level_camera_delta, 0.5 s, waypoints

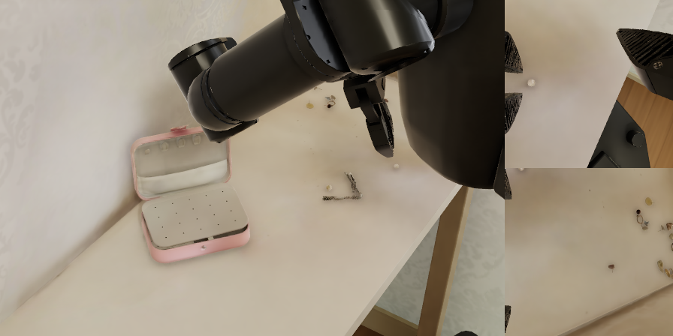R 354 872 1215, -37 84 40, 75 1 66, 92. L 234 920 1156, 37 93 -7, -17 0 -98, 17. Camera 964, 0 64 77, 100 0 0

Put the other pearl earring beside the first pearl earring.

L513530498500500500501
